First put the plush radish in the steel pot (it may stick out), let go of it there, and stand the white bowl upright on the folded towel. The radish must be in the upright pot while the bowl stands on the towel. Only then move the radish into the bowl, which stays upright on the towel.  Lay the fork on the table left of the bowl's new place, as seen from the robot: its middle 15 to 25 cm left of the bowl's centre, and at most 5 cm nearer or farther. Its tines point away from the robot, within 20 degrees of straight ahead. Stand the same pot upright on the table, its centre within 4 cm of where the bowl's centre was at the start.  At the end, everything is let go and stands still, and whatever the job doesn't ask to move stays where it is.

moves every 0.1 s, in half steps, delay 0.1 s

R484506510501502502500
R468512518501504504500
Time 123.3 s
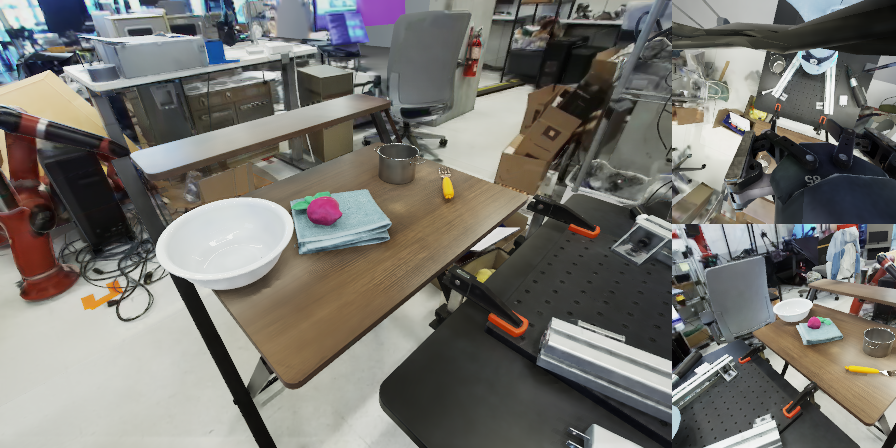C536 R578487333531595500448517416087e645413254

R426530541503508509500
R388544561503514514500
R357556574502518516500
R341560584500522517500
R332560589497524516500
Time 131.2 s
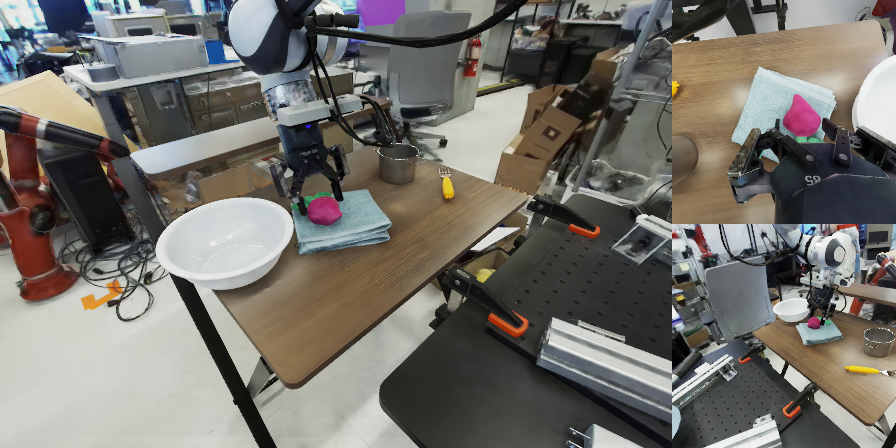C536 R491585380524590465417501444070e560470338

R503500497500498500460
R503500497500498500460
R503498497500498500460
R503498497500498500460
R504498499
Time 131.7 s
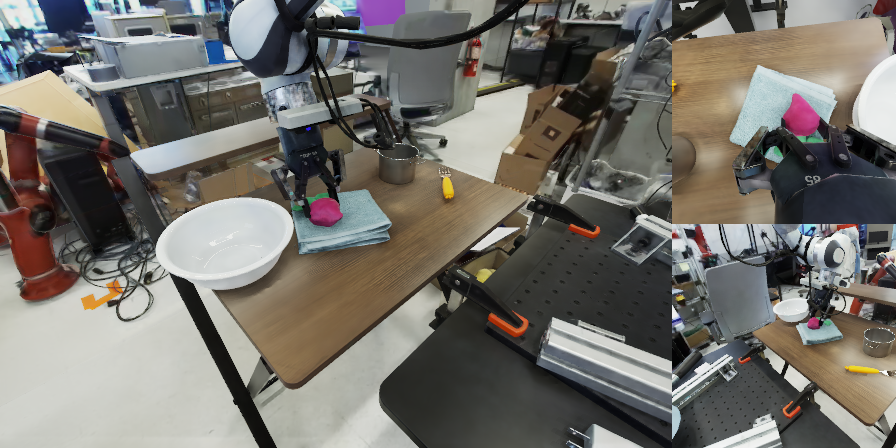C536 R491586380524591465417500443057e560470338

R504498499
hold
hold
hold
hold
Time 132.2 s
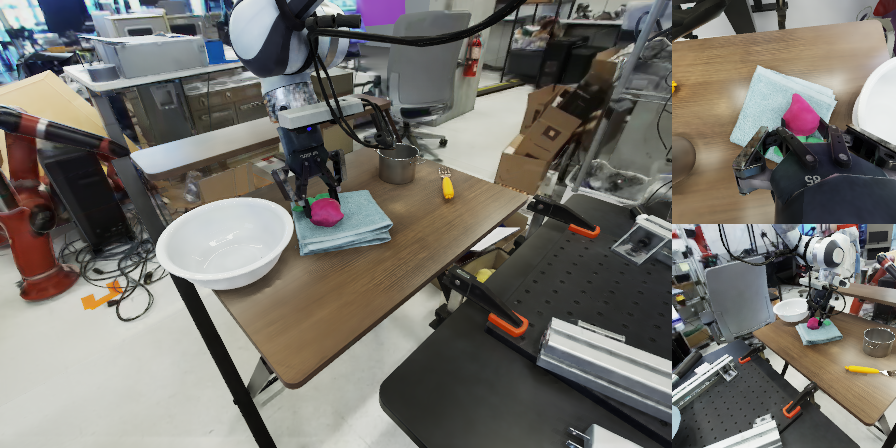C536 R492586379524591465418500443057e560468338

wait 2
R504484499
R509468495
R514444504505506496490
R519422512510512492490
R532416535527528482490
R546418552543544472490
R556428563556552467490
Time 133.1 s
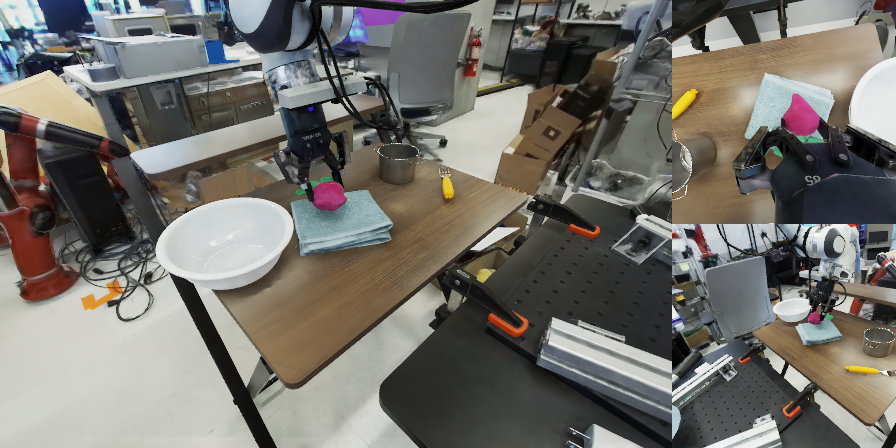C536 R494576382525592469414507449057e561461336

R562438567564556465490
R567448570569558467490
R571456575570560471490
R575466580572560476490
R578472583574560480490
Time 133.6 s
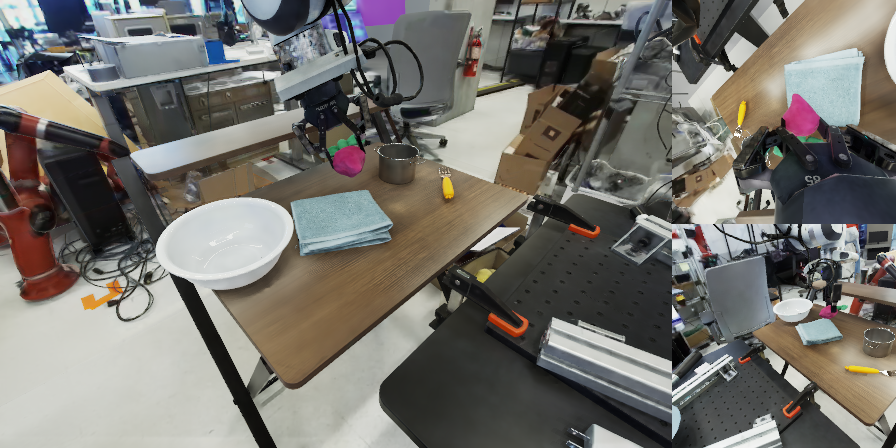C536 R506566397537593494407536489057e561450329

R581476584575558484490
R578478583576556488490
R576478581578554492490
R571476581579552495490
R569476580580550499490
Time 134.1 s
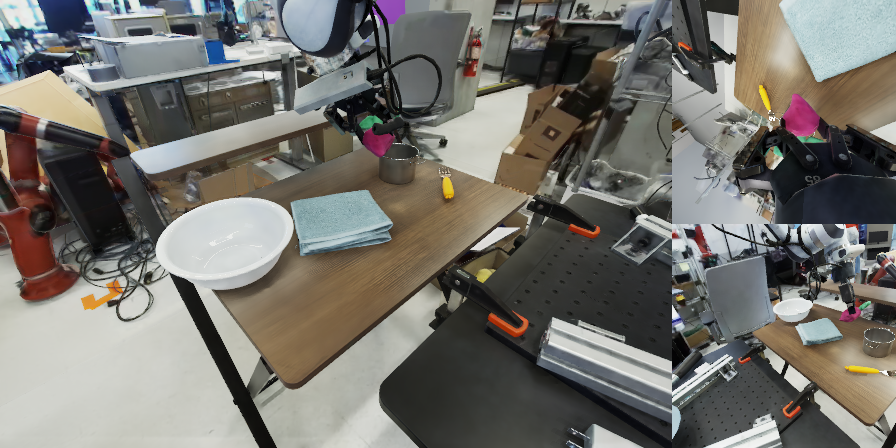C536 R522562414548585520416538539057e559446323

R567476580582548503490
R556480574574540506490
R546486569568534506490
R527494552553524505490
R512498540541516502490
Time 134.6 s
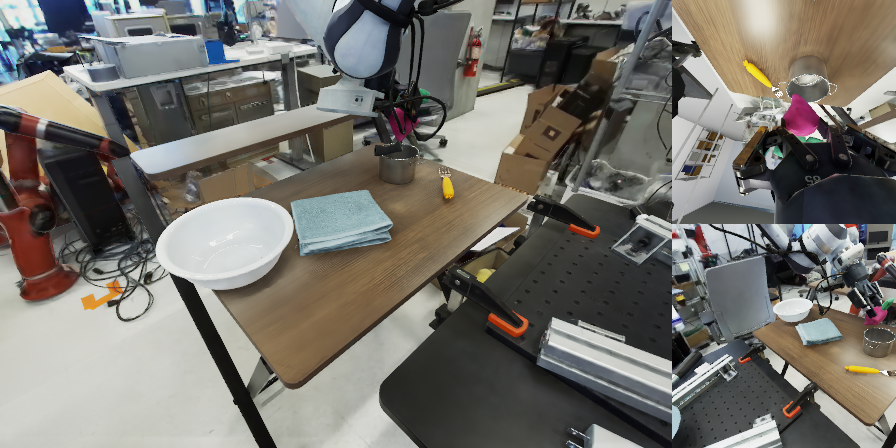C536 R536558428555573540432512573057e557445318

R497502527526508501490
R485502518517502500490
R481502513512498498490
R481502511510498499490
R481502511509498497490
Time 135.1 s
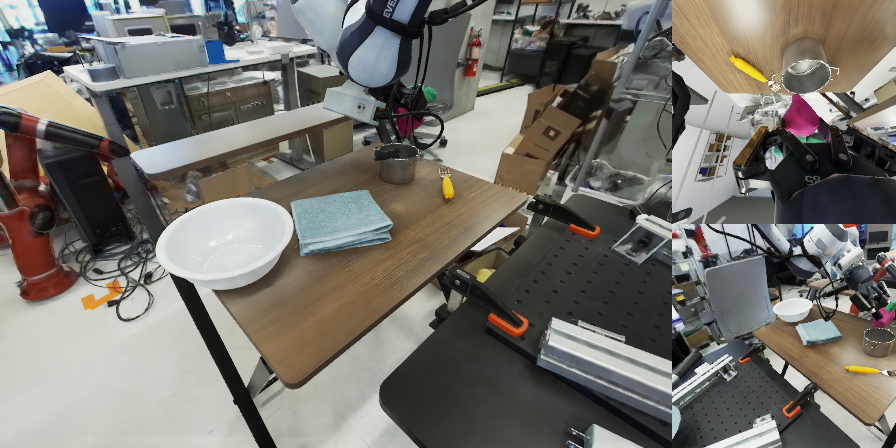C536 R539557430557569544437503578057e555446317

R481504511508498497490
R482504509508498497490
R482504510
R486502509
R493500509
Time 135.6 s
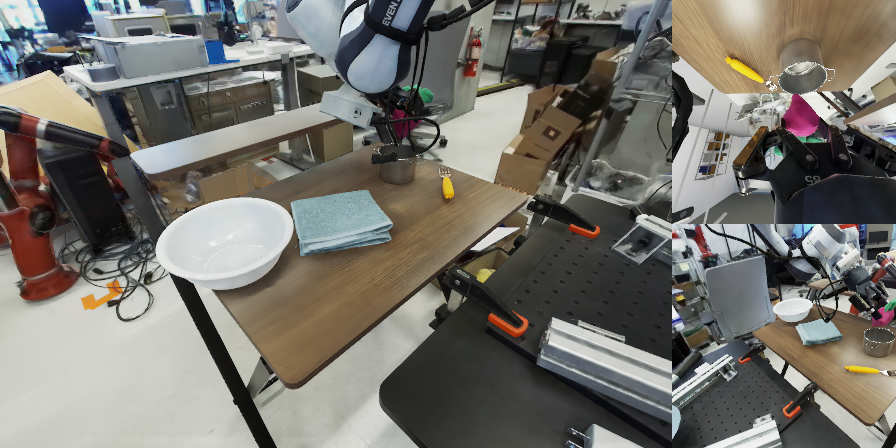C536 R537558431557567547436500577057e554448317

R498498505
R503498503
R504496501
R506498500
R506498498
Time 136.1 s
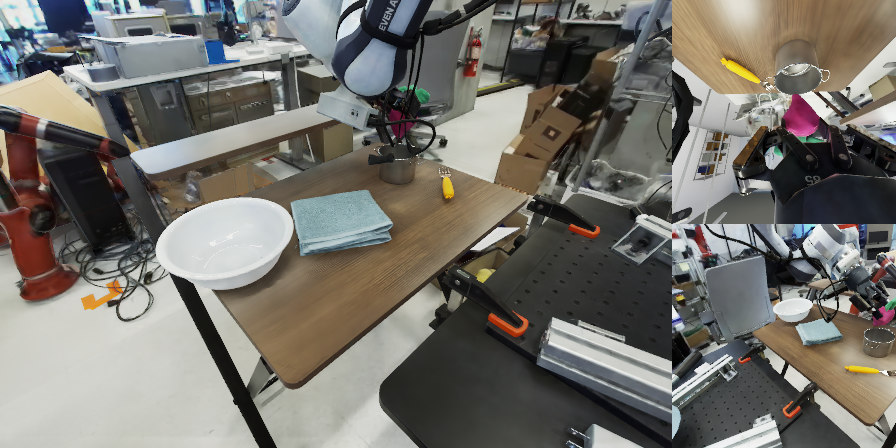C536 R536558432557566548436499577057e554449317

R505498496
R502498495
R501498496
R501498496
R499498496
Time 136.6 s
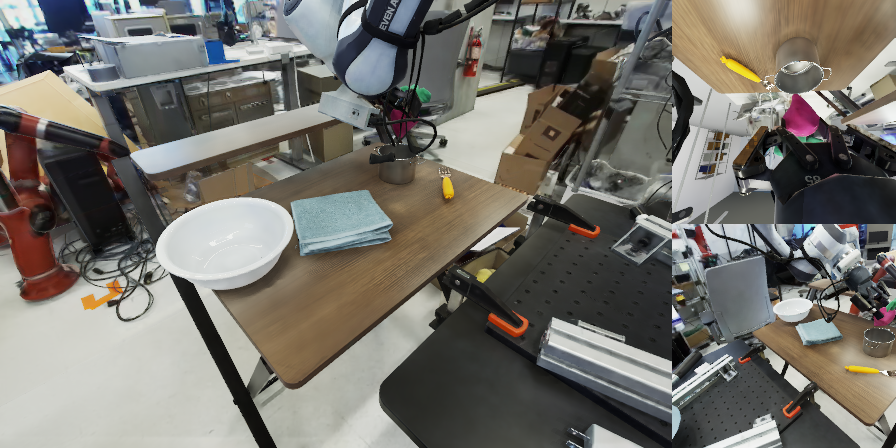C536 R537558432558566548436500577057e554449317

R499500496
R499500496
R499500496
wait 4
R498518501
R494540502
R493568505
R494594508
R496594512
R496588512
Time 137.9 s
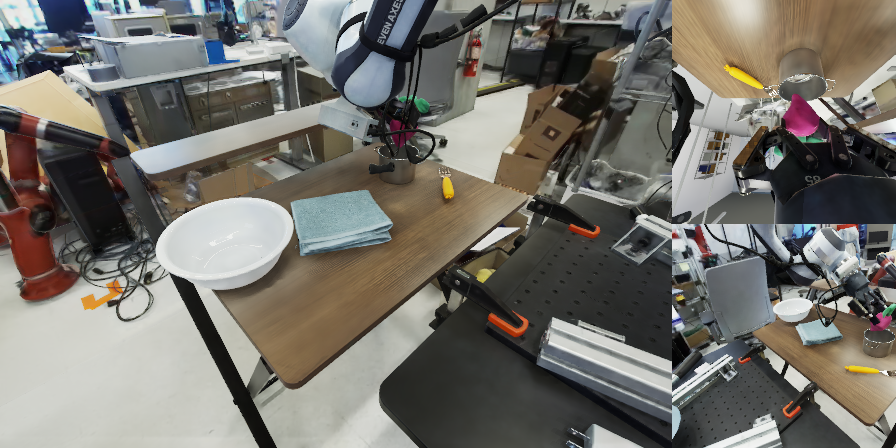C536 R537564430558567546436502577057e553452318

R494572513
R493558511504500505490
R491540512503500508490
R491530512503500508490
R491522512503500508490
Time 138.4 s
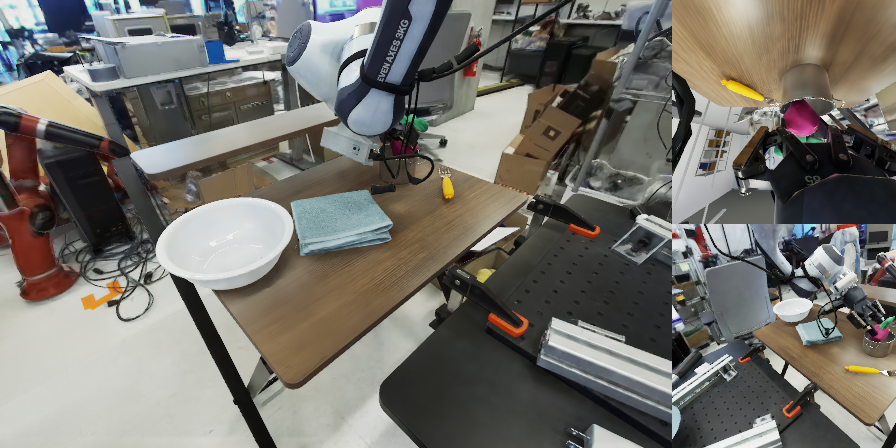C536 R537573430560566547436504577057e551458320

R491520512503500508490
R491520510503500508518
R493520509503500508518
R494520508502500506518
R498514505501502504512
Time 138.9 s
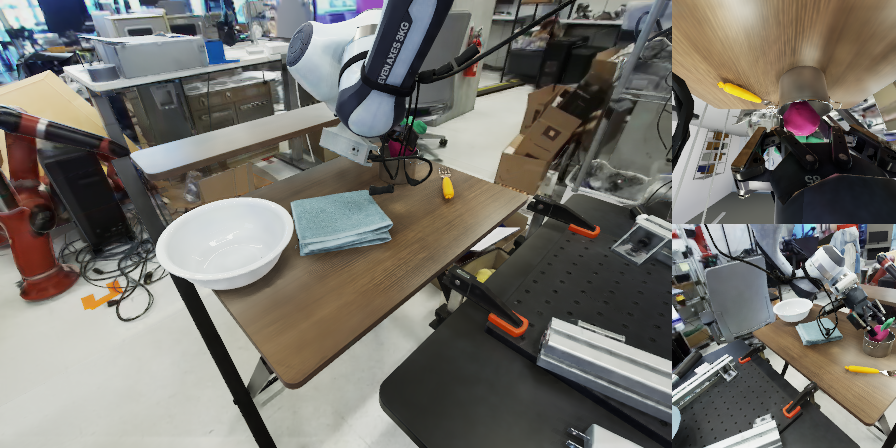C536 R537575431558567547436502577066e551459320

R498508505
hold
R499496503
R501494502
R503496501
